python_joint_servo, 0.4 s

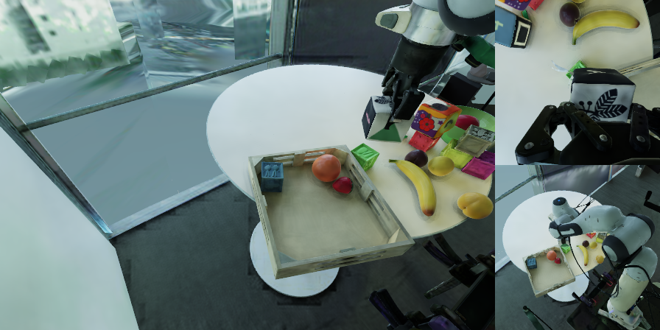R joints 2 3 -8 -129 -2 134 -50, 530 -54 190, 2 -3 -100, -73 68 -3, 69. Camera 315 453 503, 59 -37 -72, -53 -85 0
arm.servo_j([0.039, 0.052, -0.140, -2.252, -0.036, 2.332, -0.867])
arm.gripper.move(0.069)

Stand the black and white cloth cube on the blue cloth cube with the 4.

arm.servo_j([-0.083, 0.202, -0.228, -1.892, 0.046, 2.089, -0.928])
arm.gripper.move(0.030)
